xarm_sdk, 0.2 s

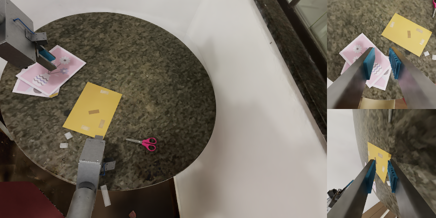R 472 -47 54, 66 50 -56, -44 -35 -83, 22. L 525 216 120, 43 -27 -86, -53 -85 0, 26. Camera 313 -204 666, 54 14 -83, 62 -74 28
right.set_servo_cartesian([472.4, -47.4, 54.3, -124.0, -0.6, -52.3])
right.set_gripper_position(251)
left.set_servo_cartesian([525.2, 215.5, 119.7, 179.8, -30.8, -31.8])
left.set_gripper_position(294)

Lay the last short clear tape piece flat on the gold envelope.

right.set_servo_cartesian([425.8, -88.9, 59.7, -116.4, -0.6, -53.8])
right.set_gripper_position(253)
left.set_servo_cartesian([525.3, 215.5, 119.7, 179.7, -30.8, -31.7])
left.set_gripper_position(298)
